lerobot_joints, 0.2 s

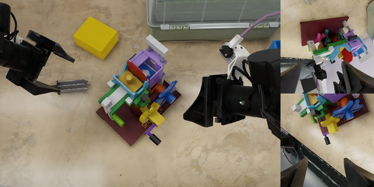R joints 21 61 57 -43 -27 21, 214 -121 217, 37 64 -67, 32 -76 -56, 69. L joints 1 95 83 -65 27 -60, 323 205 187, 18 -45 -87, 81 -44 39, 79. Camera 1 1 849, 38 1 -93, 0 -100 -1
{"right_j1.pos": 20.9, "right_j2.pos": 61.4, "right_j3.pos": 57.2, "right_j4.pos": -43.1, "right_j5.pos": -26.6, "right_j6.pos": 21.2, "right_grip.pos": 77, "left_j1.pos": 0.7, "left_j2.pos": 94.7, "left_j3.pos": 82.5, "left_j4.pos": -64.9, "left_j5.pos": 27.3, "left_j6.pos": -60.3, "left_grip.pos": 88}

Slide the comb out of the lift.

{"right_j1.pos": 20.9, "right_j2.pos": 61.4, "right_j3.pos": 57.2, "right_j4.pos": -43.1, "right_j5.pos": -26.6, "right_j6.pos": 21.2, "right_grip.pos": 78, "left_j1.pos": 0.6, "left_j2.pos": 93.8, "left_j3.pos": 83.0, "left_j4.pos": -65.6, "left_j5.pos": 28.2, "left_j6.pos": -60.4, "left_grip.pos": 89}
